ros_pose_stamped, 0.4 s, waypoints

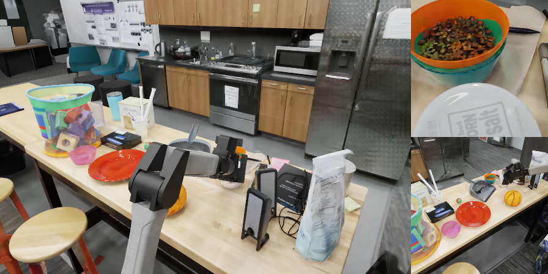R 557 1 36, 82 17 -55, 19 -98 -1, 74. Camera -201 -324 612, 79 44 -44, 47 -88 -3
pose: {position: {x: 0.5567, y: 0.0013, z: 0.0362}, orientation: {x: -0.876, y: -0.084, z: -0.473, w: 0.049}}
gripper: {position: 0.0740}

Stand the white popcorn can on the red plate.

pose: {position: {x: 0.5655, y: 0.0061, z: 0.0508}, orientation: {x: -0.871, y: -0.078, z: -0.483, w: 0.045}}
gripper: {position: 0.0339}
